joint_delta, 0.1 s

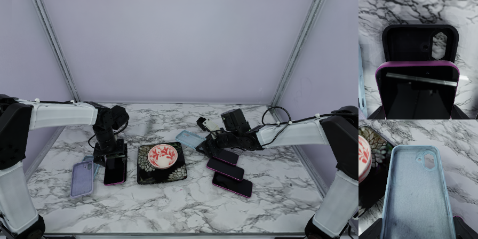R joints 35 100 54 3 -14 -11, 352 -110 86, 46 60 -65, 79 -62 -1, 75. L joints -28 105 71 -56 1 -40, 286 243 49, 0 -1 -100, 21 -98 1, 71. Camera -175 0 652, 77 -1 -64, 0 -100 2

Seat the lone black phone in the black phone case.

R465517538502442458480 L501496494517497506487
